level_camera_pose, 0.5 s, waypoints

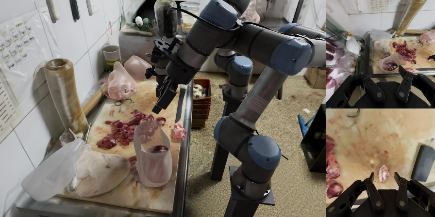R -5 812 1127, 0 100 1, 38 -1 93, 65. L -18 419 550, -48 87 7, 17 2 99, 88. Camera 861, 0 62 78, 100 0 0
R499703532500600501538499593065 L496605388452587507517502599088

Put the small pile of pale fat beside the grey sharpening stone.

R499705532500600500537500593022
